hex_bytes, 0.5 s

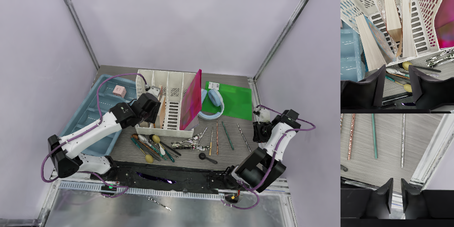R 452 833 355, -10 91 40, 97 1 23, 17. L -87 742 444, 21 69 69, 94 6 -35, 46. Camera 978, 1 86 51, 100 -2 0

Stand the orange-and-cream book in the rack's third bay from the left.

800800800800800800CBF7F08A68AE84B7FB7BD7E3
